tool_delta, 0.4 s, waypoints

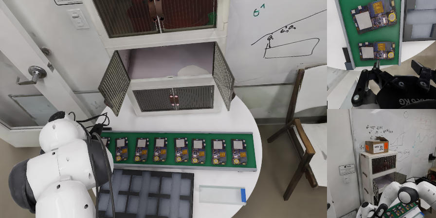R -518 1061 441, 0 100 -1, -13 -1 -99, 87. Camera 1166, -13 84 53, 99 15 0

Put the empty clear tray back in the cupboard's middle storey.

R503500489500501501500
